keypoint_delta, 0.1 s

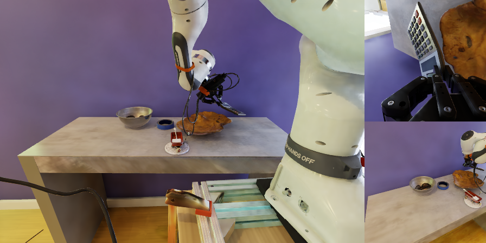R 200 258 908, 61 74 27, -77 64 -1, 14. Camera 387, 0 37 93, 100 0 0

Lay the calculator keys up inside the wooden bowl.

R463507486499501497521484500
